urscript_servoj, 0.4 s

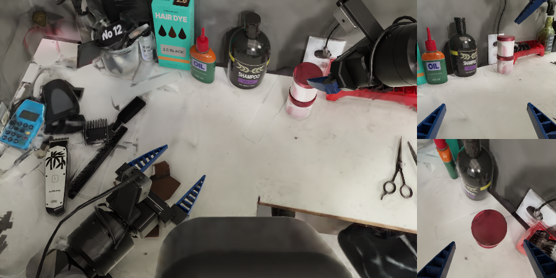R joints -92 -84 69 -88 70 -57 78, 530 -225 169, 49 41 -77, 64 -77 0, 77. L joints 10 23 -13 -136 -119 -28 -51, 381 41 86, 74 -67 0, -67 -74 0, 88. Camera -1 10 857, 49 -2 -87, -2 -100 1
servoj([-1.6075, -1.4623, 1.2065, -1.5429, 1.2191, -0.9945, 1.3683]) # right
rq_move(59) # right
servoj([0.1672, 0.3999, -0.2309, -2.3714, -2.0769, -0.4910, -0.8936]) # left
rq_move(33) # left

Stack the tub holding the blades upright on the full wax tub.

servoj([-1.6123, -1.4695, 1.2024, -1.5470, 1.2169, -0.9987, 1.3679]) # right
rq_move(34) # left
